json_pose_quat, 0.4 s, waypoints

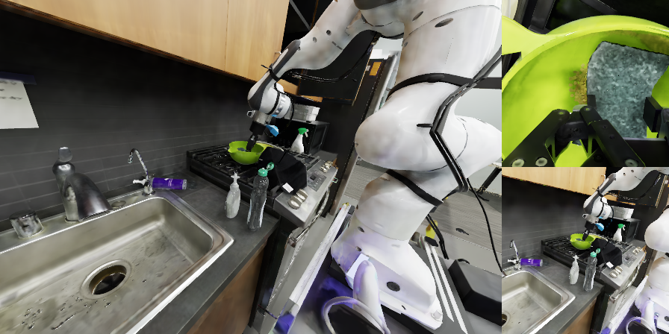R 565 -178 133, 20 15 -97, -49 87 3, 48. Camera 73 444 382, 55 -74 -38, -77 -63 13
{"arm": {"position": [0.565, -0.178, 0.133], "rotation": [0.117, -0.249, 0.960, 0.046], "gripper": 0.048}}

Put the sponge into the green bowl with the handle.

{"arm": {"position": [0.580, -0.182, 0.128], "rotation": [0.127, -0.255, 0.958, 0.033], "gripper": 0.070}}
